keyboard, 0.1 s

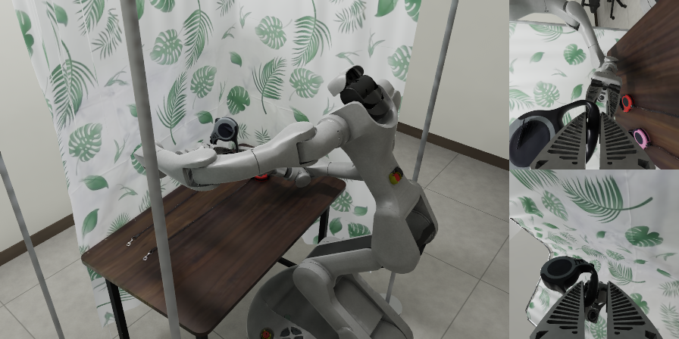R -80 1028 1611, -81 -51 -29, -51 86 -6, 39. L -103 1004 1574, 65 31 69, -28 95 -17, 22. Camera 1283, 0 56 83, 100 0 0

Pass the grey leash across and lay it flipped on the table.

R> a1 r1 L> f1 x22
